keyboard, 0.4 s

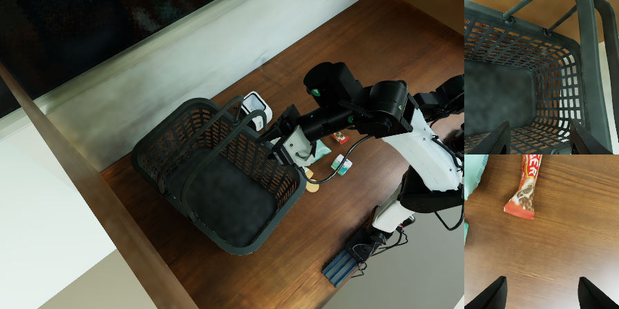R 494 846 536, -35 89 29, 62 -1 78, 48. L 72 575 307, -78 62 -8, -56 -63 54, 43. Camera 1011, -1 89 45, 100 1 0

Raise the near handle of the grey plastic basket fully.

L> d26 f42 s25 k9 q2 l8 x1
